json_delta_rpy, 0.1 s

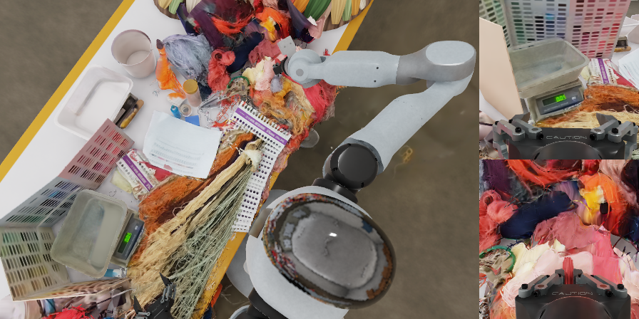R 341 -558 169, 39 -35 -85, -49 -86 13, 12. L 297 329 203, 78 -22 -58, -26 -96 2, 101. Camera 134 46 1265, 12 -19 -97, -85 -53 0

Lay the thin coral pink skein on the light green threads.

{"right": {"position": {"x": -0.7, "y": -0.4, "z": -0.2}, "grip": 0.00}}
